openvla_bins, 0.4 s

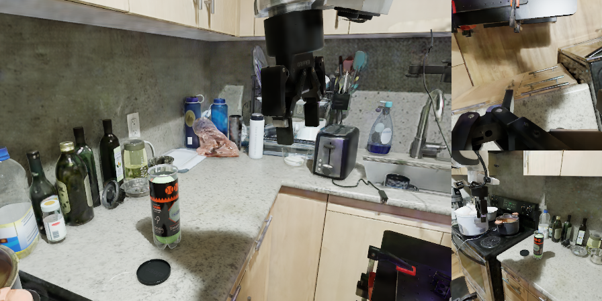R 110 -23 405, 15 94 31, -61 33 -72, 88. Camera 483, 1 -95 -32

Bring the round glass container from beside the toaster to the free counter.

140 124 182 131 172 148 255
